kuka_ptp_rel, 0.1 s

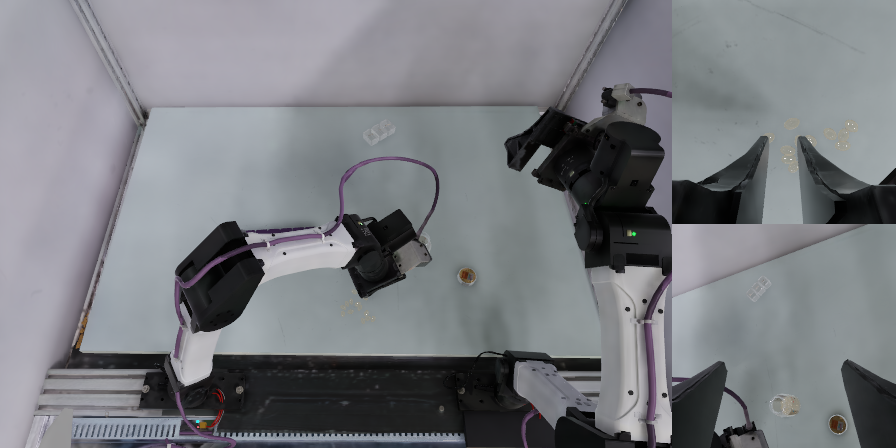R joints -3 57 78 -40 -6 21, 303 -293 382, 95 5 -32, -8 -92 -37, 85. L joints -59 114 82 -42 2 10, 209 -38 42, 11 -26 -96, -93 -36 -1, 20. Camera -177 14 963, 51 2 -86, 1 -100 -1

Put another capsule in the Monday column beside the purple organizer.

L: PTP_REL {A1 0.10, A2 -0.05, A3 -0.08, A4 0.01, A5 0.01, A6 0.02}
L: GRIP(20.9)
